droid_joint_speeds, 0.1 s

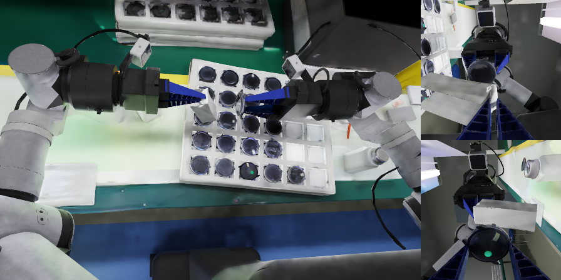R joints -33 -33 27 -78 -129 68 -93, 356 30 229, 1 100 -4, -2 -4 -100, 48. L joints -30 46 -18 -63 140 90 102, 359 129 248, 0 -100 0, 0 0 100, 8. Camera 128 217 739, 28 -20 -94, -5 -98 19

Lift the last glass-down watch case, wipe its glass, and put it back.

[-0.05, 0.03, 0.01, 0.04, 0.01, 0.01, 0.00, 0.70, 0.00, 0.00, 0.00, 0.00, 0.00, 0.00, 0.00, 1.00]
